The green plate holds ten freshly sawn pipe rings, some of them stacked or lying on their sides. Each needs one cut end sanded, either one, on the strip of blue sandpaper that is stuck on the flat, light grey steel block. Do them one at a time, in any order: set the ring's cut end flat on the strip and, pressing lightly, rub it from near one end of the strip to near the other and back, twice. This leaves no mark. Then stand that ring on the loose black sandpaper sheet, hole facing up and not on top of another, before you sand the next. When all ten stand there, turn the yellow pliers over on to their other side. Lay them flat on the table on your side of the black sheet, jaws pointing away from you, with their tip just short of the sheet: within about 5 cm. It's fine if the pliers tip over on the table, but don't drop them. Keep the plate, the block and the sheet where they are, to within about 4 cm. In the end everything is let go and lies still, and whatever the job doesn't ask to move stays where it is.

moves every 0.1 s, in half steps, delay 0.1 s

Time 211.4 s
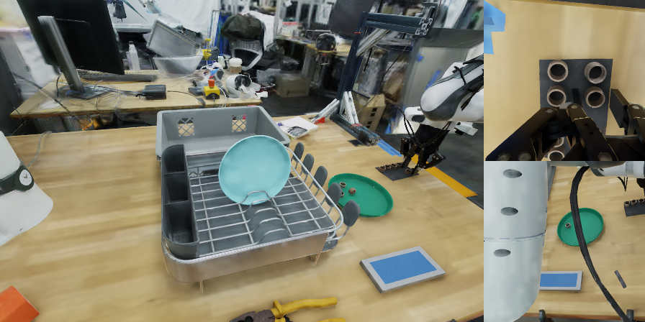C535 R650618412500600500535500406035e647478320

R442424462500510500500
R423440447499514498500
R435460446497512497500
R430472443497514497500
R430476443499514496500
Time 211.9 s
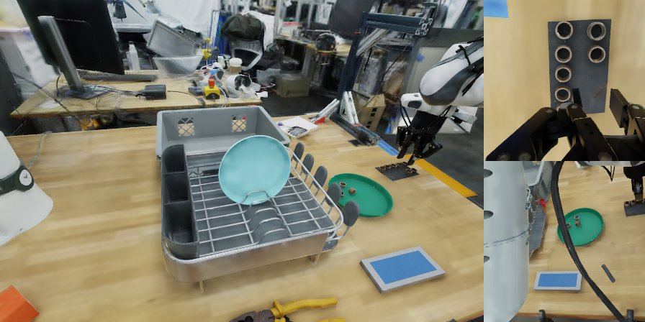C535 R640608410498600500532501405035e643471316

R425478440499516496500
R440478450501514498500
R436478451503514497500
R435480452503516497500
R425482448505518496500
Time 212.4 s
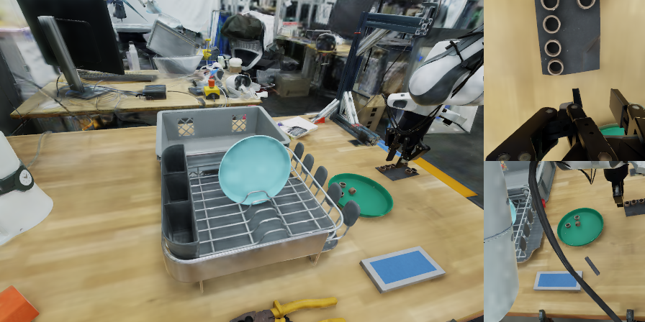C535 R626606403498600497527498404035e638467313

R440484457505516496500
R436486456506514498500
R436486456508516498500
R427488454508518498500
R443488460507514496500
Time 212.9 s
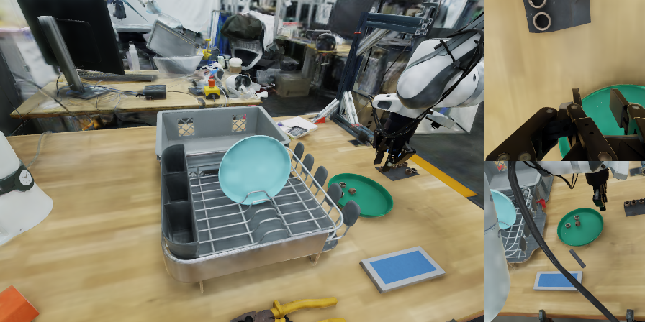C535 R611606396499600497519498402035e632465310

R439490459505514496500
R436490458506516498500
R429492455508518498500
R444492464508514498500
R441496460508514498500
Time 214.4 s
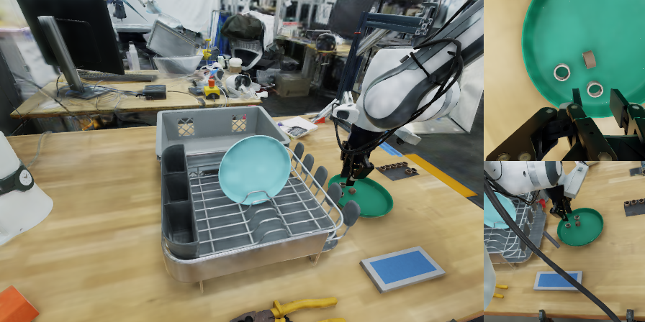C535 R582609382499600497504497400035e620464306

R488520493508504498500
R488518495508504498500
R490516494507504496500
R493512498507504496500
R496508501508504498500
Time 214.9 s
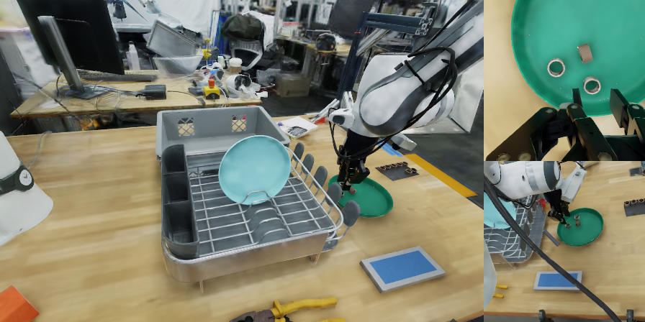C535 R580612380499600497503497400035e619465307

R499506504508504498500
R502504506508504498500
R504504505508504498500
R504504505508504498500
R505504503505502496500
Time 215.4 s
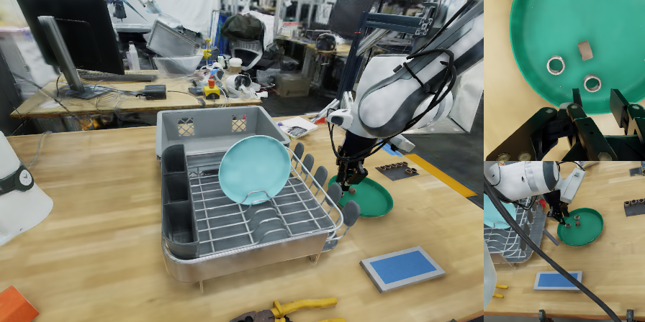C535 R579612380499600498502498400035e618466307

R504504499
R504502499
hold
hold
hold
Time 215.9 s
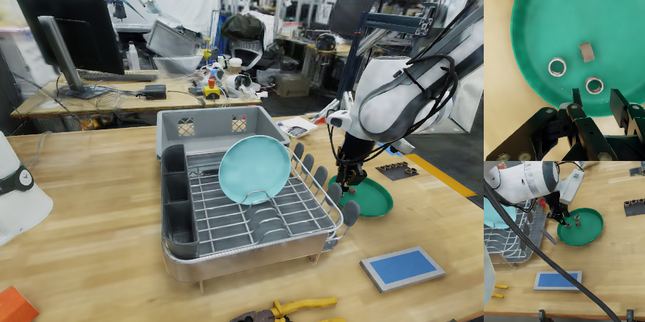C535 R579613380500600500501500400035e617466307

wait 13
R500508500
R500518500
R498524501
R500530500
R500532500
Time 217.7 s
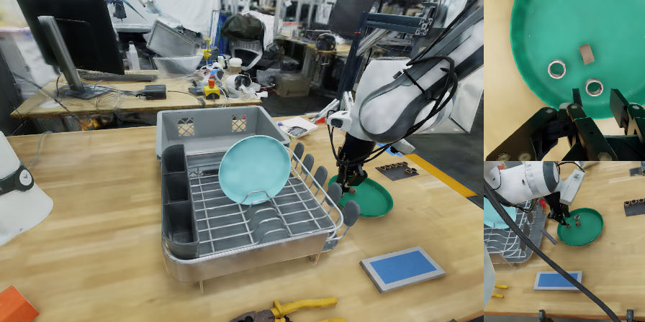C535 R580614380500600499501499400035e617466307

R499534502
R499528502
R501526502
R501524502
R501520502
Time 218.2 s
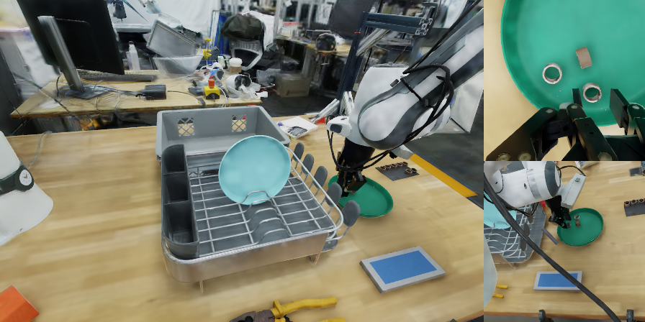C535 R580617379500600499502499400035e617468309

R501518502
R501514504
R501512504
R499512504
R499512504
R501512504
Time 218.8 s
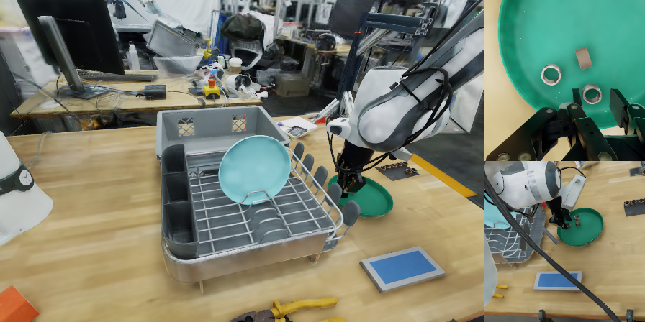C535 R580618379500600499502499400035e617468309

R501510504
R501506504
hold
R497498503
R497496503
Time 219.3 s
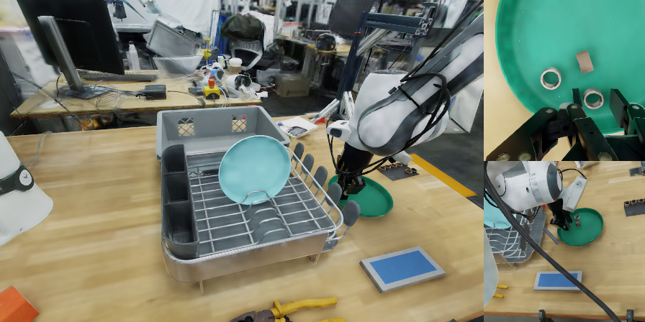C535 R581620379500600500502500400035e616469310

R497498503
hold
hold
hold
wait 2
R502500499500500500465
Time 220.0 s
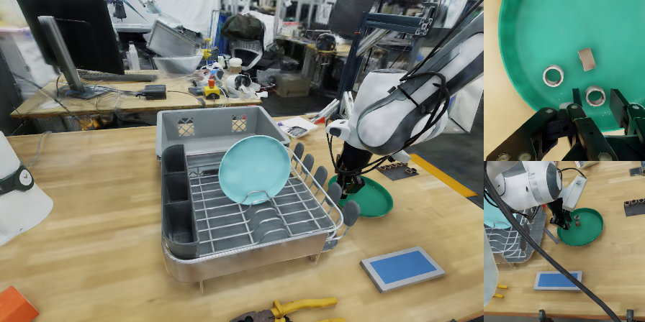C535 R580619380500600500502500400035e616469310

R502500499500500500465
R502500499500500500468
R502500499500500500479
R501500498500500500482
R501500498500500500482
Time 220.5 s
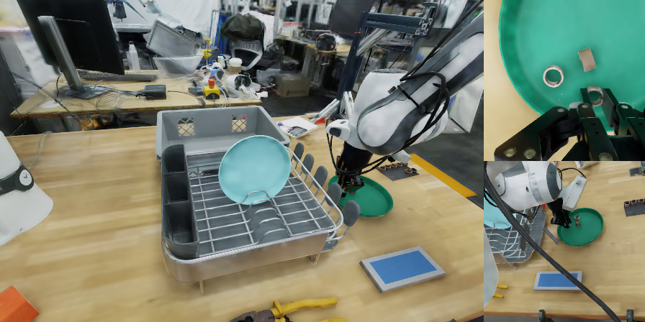C535 R580619380500600500502500400018e617468309

R499500498500500500482
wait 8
R502472499
R502444499
R514432475
R529424446
R541424418
R537440425
R541452418
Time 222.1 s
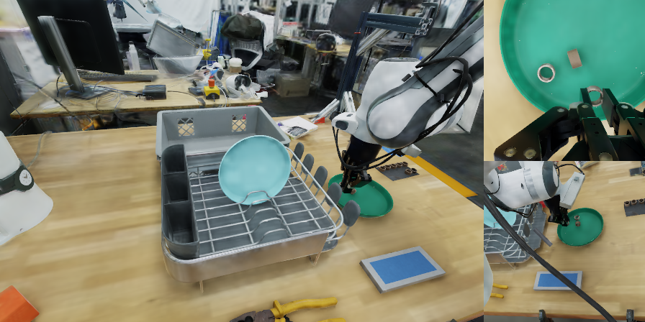C535 R582612376500600501502501400018e618463304

R545462415
R550470405
R542474422
R544476421
R546476419
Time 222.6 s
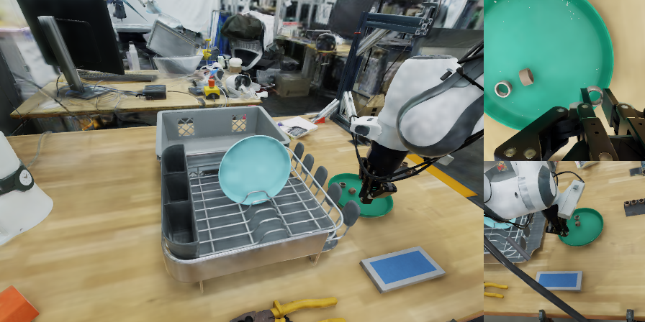C535 R589609362501600499502499400018e622455297

R550478411
R542478426
R543480424
R544482421
R548486412
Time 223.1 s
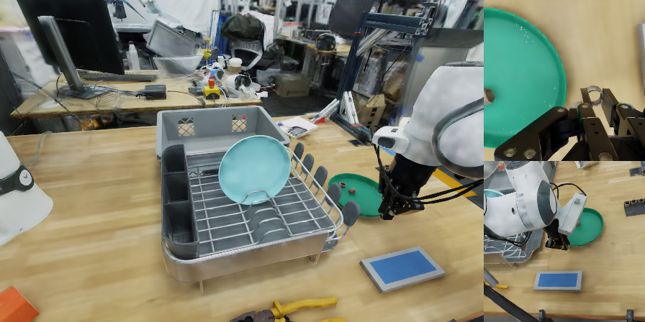C535 R596608348501600499502499400018e624451290

R542486428
R542492426
R541496430
R541500432
R539500439
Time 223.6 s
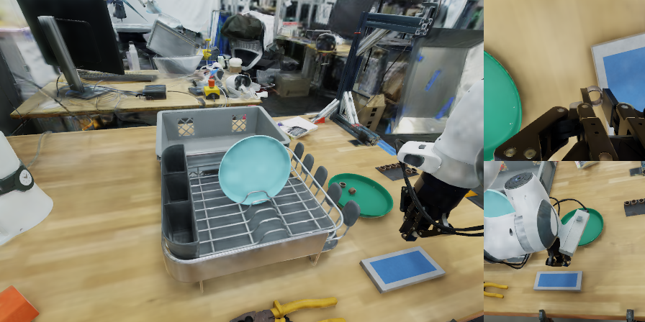C535 R602610335501600499501499400018e626448286

R531496456
R523502473
R519506486
R516510491
R513514494
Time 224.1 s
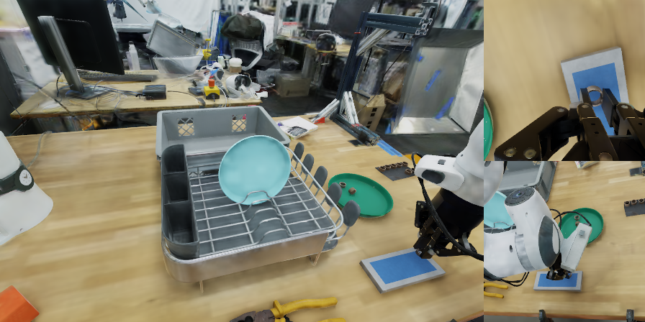C535 R606612327500600499501499400018e627447285

R509520495
R507522494
R505524495
R505522495
R503516497
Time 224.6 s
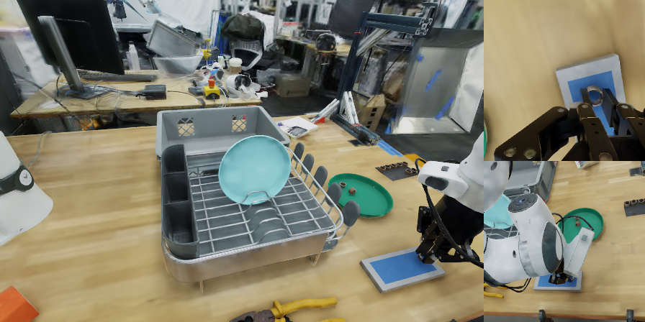C535 R607615325500600499501499400018e626449288

R502510499
R502506501
R501502504
R501502504
hold
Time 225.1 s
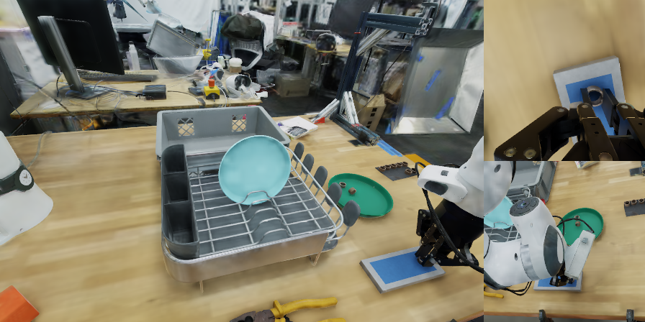C535 R608617325500600500501500400018e625450290

hold
hold
hold
R500502500
R500508500
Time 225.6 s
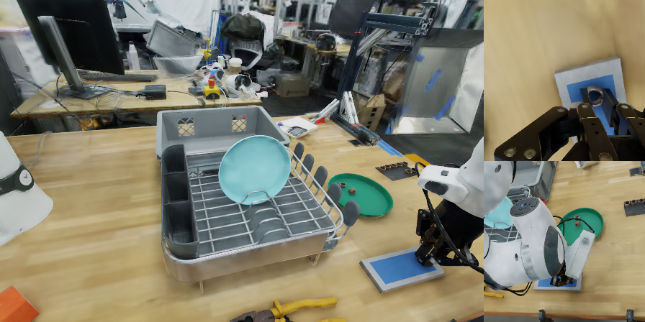C535 R608617325500600500502500400018e625450290

R483512492
R462516484
R447516480
R433514475
R425514471
R426512473
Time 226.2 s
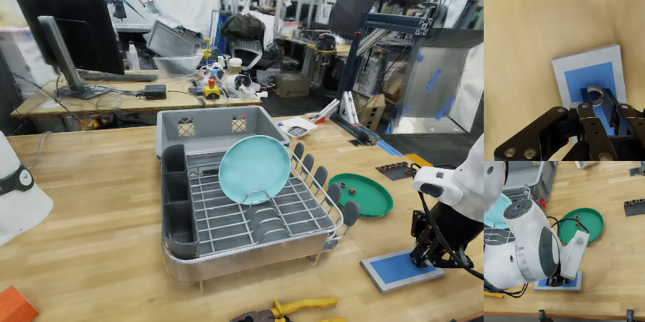C535 R602617324500600502504502400018e621450289

R430514474496506499490
R431514476496506499490
R433514475496506499490
R430516474496506499490
R430514474496506499490
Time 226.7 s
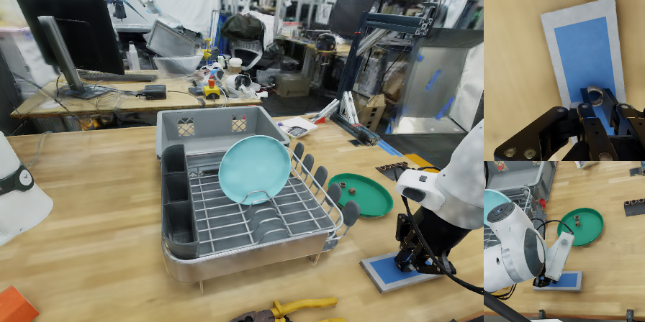C535 R592617321499600502505503400018e616451286

R430514472495506497490
R439512474493506498490
R448512477493506498490
R493506490493506496490
R532500501493508496490
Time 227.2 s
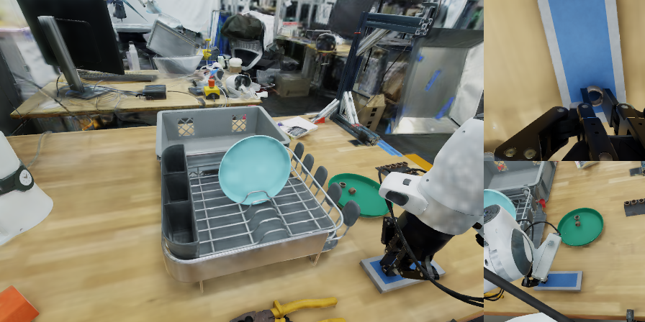C535 R584617319498600503505503400018e613451285

R552500506493508496490
R567500510493508496490
R578500511493506498490
R581498508493504498490
R582498504493502498490
